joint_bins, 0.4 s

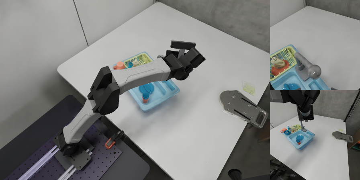R joints -23 135 126 -38 -46 -36, 572 -125 302, 72 48 -50, 55 -83 -1, 58. Camera 65 -321 897, 40 36 -84, 66 -75 0

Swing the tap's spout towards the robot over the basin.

135 140 139 134 133 135 201
